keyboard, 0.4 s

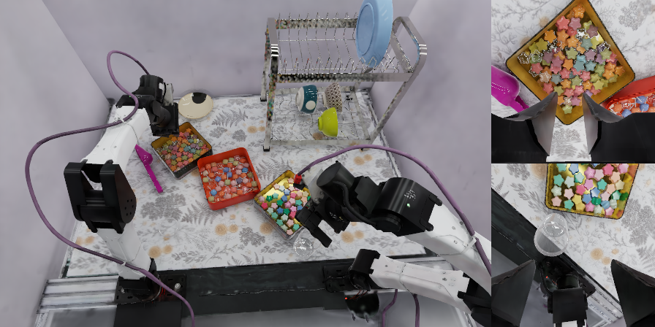R 189 624 217, -30 89 33, 64 -8 77, 92. L -254 687 537, 3 85 52, 100 -5 3, 30. Camera 831, -1 86 52, 100 1 0

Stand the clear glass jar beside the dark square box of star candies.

R> a11 f32 s12 k2 q2 L> a7 f30 w24 k8 q2 j1 x1
